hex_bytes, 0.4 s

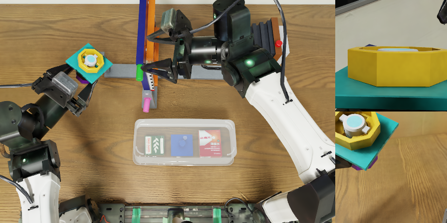R -35 533 320, -97 24 10, 12 7 99, 73. L -174 552 287, 60 -1 80, 77 28 -57, 48. Camera 890, 1 94 33, 100 -1 0

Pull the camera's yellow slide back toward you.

733903677560778918A3B8589648298457DC8AD9F6
